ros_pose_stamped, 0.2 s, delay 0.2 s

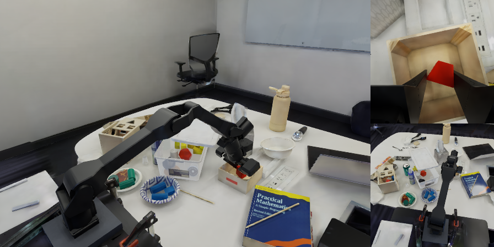R 595 -82 53, 40 -8 -91, -19 -98 0, 34. Camera -104 -474 646, 63 64 -44, 70 -72 -3
pose: {position: {x: 0.5953, y: -0.0821, z: 0.0533}, orientation: {x: 0.973, y: -0.093, z: 0.210, w: 0.019}}
gripper: {position: 0.0343}

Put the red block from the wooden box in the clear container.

pose: {position: {x: 0.5455, y: -0.0387, z: 0.1308}, orientation: {x: 0.984, y: 0.004, z: 0.180, w: 0.010}}
gripper: {position: 0.0234}
